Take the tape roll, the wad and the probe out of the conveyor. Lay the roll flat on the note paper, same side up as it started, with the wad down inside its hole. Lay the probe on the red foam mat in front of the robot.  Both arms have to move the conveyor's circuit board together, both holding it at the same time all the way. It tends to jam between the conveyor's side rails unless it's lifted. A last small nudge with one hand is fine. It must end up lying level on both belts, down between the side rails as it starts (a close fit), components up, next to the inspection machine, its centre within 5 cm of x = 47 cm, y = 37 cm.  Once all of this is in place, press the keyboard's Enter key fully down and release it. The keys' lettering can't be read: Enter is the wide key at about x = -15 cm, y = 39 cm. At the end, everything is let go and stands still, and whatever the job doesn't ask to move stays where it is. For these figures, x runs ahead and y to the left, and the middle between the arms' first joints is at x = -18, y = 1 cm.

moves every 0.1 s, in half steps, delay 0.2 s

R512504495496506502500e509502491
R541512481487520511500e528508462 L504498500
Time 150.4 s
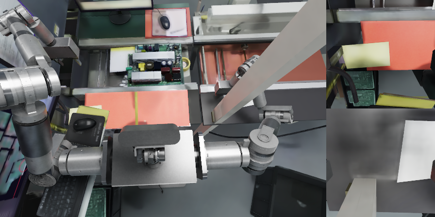C574 R589771353499600499600501507080e639744311 L384700362501600499600499505080e422608295

R584520463477540519500e555512425 L504498500
R624520448471554522500e575506397
R646512437470562524500e584492381
R653498433473564522500e584476379
R644484435479556517500e575464391
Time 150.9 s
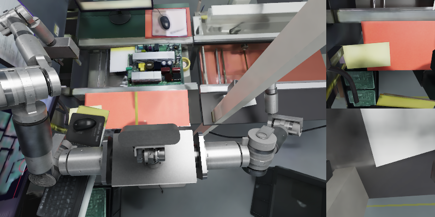C574 R615773342477596483592516465080e650743295 L384700362501600499600499505080e422608295

R615478449487544511500e557464415
R574482467494528508500e535474446
R529492486496510502500e513488479
R504500496
hold
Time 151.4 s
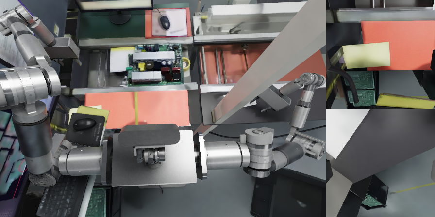C574 R636770333466593483578517440080e662738278 L384700362501600499600499505080e422608295

hold
hold
R490502493502496504500e498506494
R467510476503484508500e491516481
R439520450505470516500e482532467
R415526422507458522500e473544448
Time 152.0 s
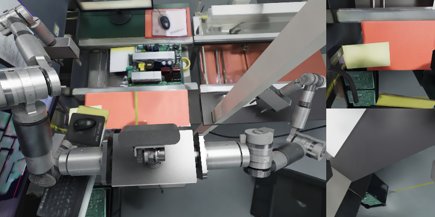C574 R631771330464591482582522447080e660741273 L384700362501600499600499505080e422608295

R400526397510452529500e466550428
R398520377512450533500e462550411
R402512364510452533500e458544399
R411502362510458531500e459534395
R422494371510464529500e461522395
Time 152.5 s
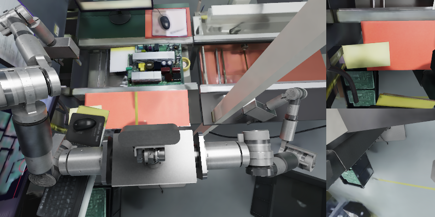C574 R609774305452584473588546487080e654749259 L384700362501600499600499505080e422608295

R437488386510470527500e466512404
R454488409507478518500e473504422
R473492444503488510500e483500451
R489496477e491500479
R498498494
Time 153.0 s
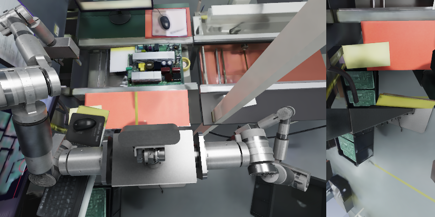C574 R595772280444576467577562513080e647753240 L384700362501600499600499505080e422608295

hold
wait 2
R492504501500502502500e492504496
R468512504498508506500e475516490
R438522504495514512500e451532481
R405528506495520516500e426544471
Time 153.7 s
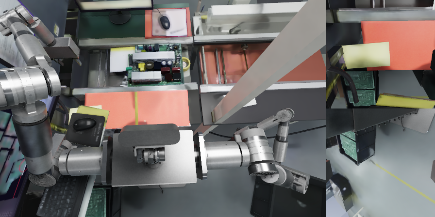C574 R592773280442575468576564511080e641755236 L384700362501600499600499505080e422608295

R377528510493526520500e404548466
R353522513490530525500e380550460
R335510516488532527500e360546457
R324494523486534529500e346536458
R316476530486536533500e332522457
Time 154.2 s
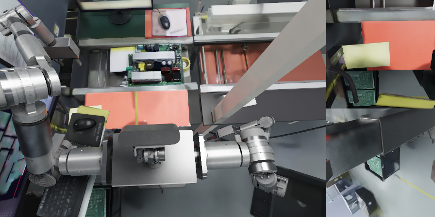C574 R555779285421559482561577485080e613765227 L384700362501600499600499505080e422608295

R317458537486536533500e328506459
R325440543484538533500e328490463
R339424548484536533500e332474469
R358414551484534533500e343462476
R382410553486532531500e359456483
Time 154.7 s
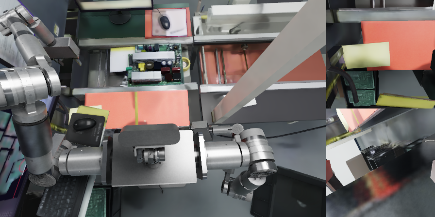C574 R511767297406534506528586458080e574765219 L384700362501600499600499505080e422608295

R405414550488526525500e378452488
R429424544489522521500e402458498
R452438535493516518500e430464498
R473464520495510510500e460478499
R489484509498504504500e484490501
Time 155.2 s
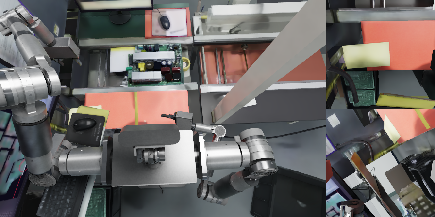C574 R492749308404517523503584446080e549757216 L384700362501600499600499505080e422608295

R498496500
hold
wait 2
R496502502e500502506
R482502501498494498500e499510518
R466506500496486496500e495522540
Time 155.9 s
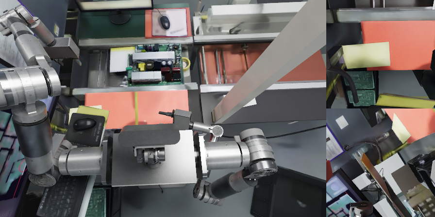C574 R491748309404516524501584446080e546756218 L384700362501600499600499505080e422608295

R452506505498480494500e494530560
R441510506497476488500e493534578
R435514506497474482500e494534592
R433518508500472476500e493532606
R437524512500472468500e492528620
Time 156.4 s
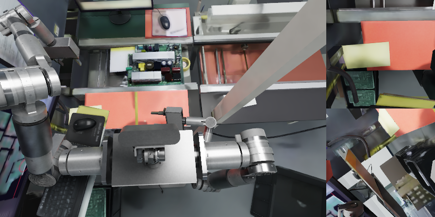C574 R477753308405530502523579443080e544762236 L384700362501600499600499505080e422608295

R446530523503476460500e492520632
R460534534507482454500e493510638
R475538547509488446500e493498642
R494538562512494443500e491486646
R509528579518504441500e493474642
